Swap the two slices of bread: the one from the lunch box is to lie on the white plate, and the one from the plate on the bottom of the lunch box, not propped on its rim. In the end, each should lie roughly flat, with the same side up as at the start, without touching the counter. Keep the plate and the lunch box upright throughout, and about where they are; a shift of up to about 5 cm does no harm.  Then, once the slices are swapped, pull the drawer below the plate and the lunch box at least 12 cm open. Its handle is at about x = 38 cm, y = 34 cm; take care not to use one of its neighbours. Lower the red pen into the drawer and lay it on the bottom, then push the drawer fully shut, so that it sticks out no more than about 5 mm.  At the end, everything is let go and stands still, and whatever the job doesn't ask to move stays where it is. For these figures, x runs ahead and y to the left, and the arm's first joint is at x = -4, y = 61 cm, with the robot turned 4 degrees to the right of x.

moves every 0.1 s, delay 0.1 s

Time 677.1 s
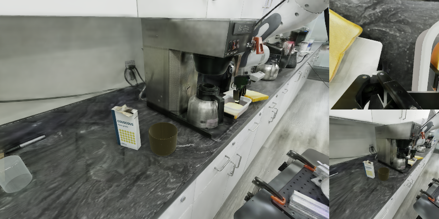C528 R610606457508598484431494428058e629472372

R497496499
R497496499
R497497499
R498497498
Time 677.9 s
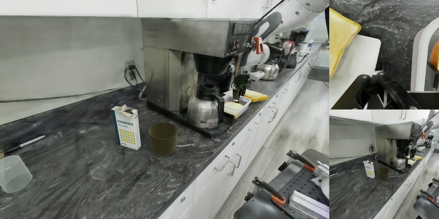C528 R609605457506599485431494428058e630472371

R501505498506503508500
R502505497506502509500
R501503495505500507500
R499501494503499505500
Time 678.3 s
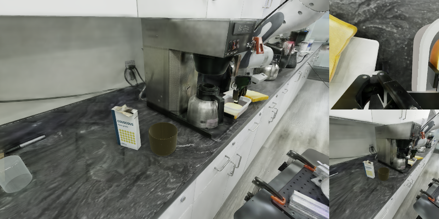C528 R609606457500600490427493432058e631470370

R497499493502498504500
R495499493502497503500
R494500493501497503500
R493500492501497503500
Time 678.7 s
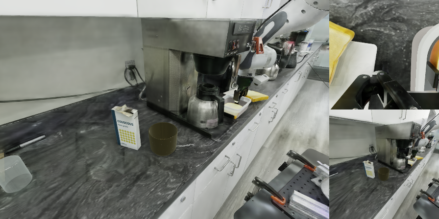C528 R609606456497600494427494432057e632469369

R494501493500497503500
R494501493500497503500
R494502493499497502500
R494502493499497502500
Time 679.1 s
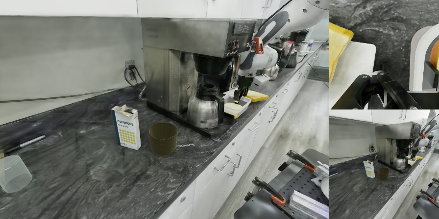C528 R609606456496600496426494433057e632468368

R494502493498496502500
R494502493498496502500
R495502493498497502500
R495502493
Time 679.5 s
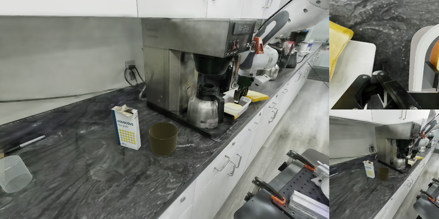C528 R608606456495600496427493431057e632468368

R495502493
R496502493
R496502493
R496502493
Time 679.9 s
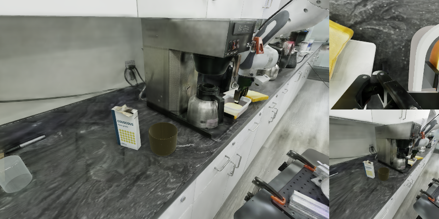C528 R608606456494600496428493431057e633468368

R496502493
R497496494
R498489494
R498482494
R498477493497499501500
R497474492496500502500
